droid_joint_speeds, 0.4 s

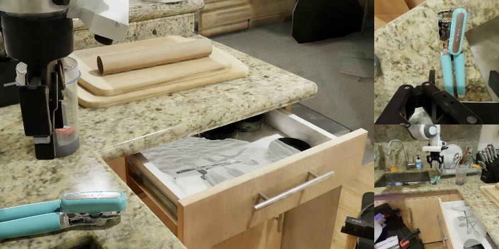R joints 33 12 -21 -118 6 131 -20, 580 122 304, 4 0 -100, -45 89 -2, 74. Camera 236 538 590, 32 -83 -46, -93 -36 0

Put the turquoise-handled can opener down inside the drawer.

[-0.01, 0.03, 0.00, 0.02, 0.02, -0.01, -0.03, 0.16]
